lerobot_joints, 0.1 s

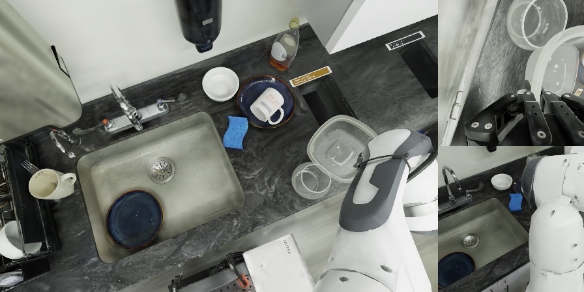R joints -11 21 -55 -109 40 125 -22, 350 -542 184, 29 -3 -96, 87 42 25, 10. Camera 359 -116 884, 26 -10 -96, -36 -93 0
{"j1.pos": -11.0, "j2.pos": 21.2, "j3.pos": -55.4, "j4.pos": -109.4, "j5.pos": 40.0, "j6.pos": 124.6, "j7.pos": -21.5, "grip.pos": 11}

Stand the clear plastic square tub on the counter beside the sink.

{"j1.pos": -21.2, "j2.pos": 30.8, "j3.pos": -51.1, "j4.pos": -99.0, "j5.pos": 47.5, "j6.pos": 117.0, "j7.pos": -18.9, "grip.pos": 1}
